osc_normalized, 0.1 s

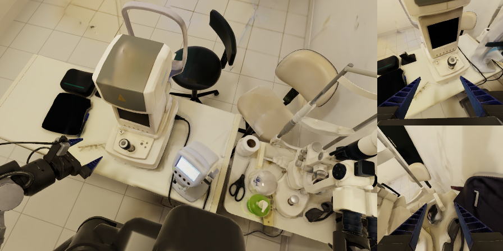R 370 -565 139, 85 -27 -45, -41 -88 -25, 71. L 243 413 260, 76 -31 -58, -40 -92 -4, 103. Camera 139 11 1028, 35 10 -93, 28 -96 0

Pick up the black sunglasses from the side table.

[-0.026, 0.022, -0.040, 0.061, 0.036, -0.095, -0.37, 0.000, 0.000, 0.000, 0.000, 0.000, 0.000, -1.00]
